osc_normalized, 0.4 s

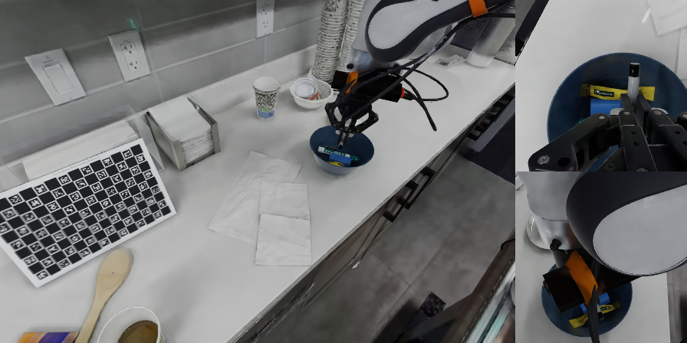R 537 92 111, -12 23 -96, 86 51 2, 10. Camera 261 606 576, 52 -43 -74, -63 -78 1

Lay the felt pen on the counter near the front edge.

[-0.001, 0.002, -0.009, 0.005, -0.004, 0.006, 1.00]
